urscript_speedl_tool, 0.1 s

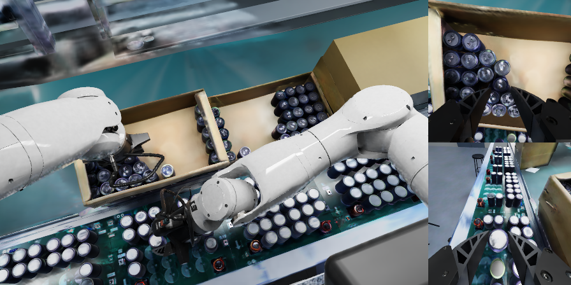R -139 697 94, -69 69 -22, -30 0 95, 35. L -222 632 288, -8 97 23, 92 -2 39, 48. Camera 834, 0 89 46, 100 0 0

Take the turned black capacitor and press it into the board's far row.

speedl(in_tool([0.000, 0.000, 0.000, 0.00, 0.00, 0.00]), a=5) # right
rq_move(255) # right
speedl(in_tool([0.000, 0.000, 0.000, 0.00, 0.00, 0.00]), a=5) # left
rq_move(121) # left
